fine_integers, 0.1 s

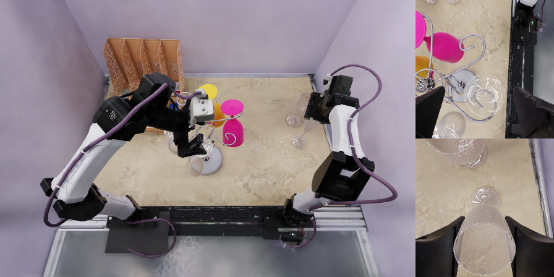R 359 -417 183, 54 -16 -83, -30 -95 -1, 51. L 159 26 391, 8 -83 -55, -100 -8 -2, 89. Camera -161 11 951, 49 0 -87, 0 -100 0
35924,-41706,18348,28985,-4539,8873,5133,15915,2617,39052,16926,-15868,9362,8850

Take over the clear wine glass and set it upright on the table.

35692,-41682,18288,29004,-4587,8724,1141,15732,2819,38781,17012,-15902,9216,8870
